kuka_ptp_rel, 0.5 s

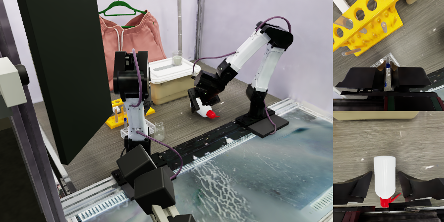R joints 59 77 28 -16 39 53, 194 -138 30, 70 -2 -71, -3 -100 0, 85. L joints -34 73 42 -26 -3 -3, 242 149 83, 47 -26 -84, -50 -87 -1, 12. Camera -684 659 723, 71 -48 -52, -57 -82 0

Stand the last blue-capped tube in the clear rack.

R: GRIP(85.5)
L: PTP_REL {A1 -0.01, A2 0.05, A3 -0.15, A4 0.08, A5 0.00, A6 0.00}
L: GRIP(0.0)
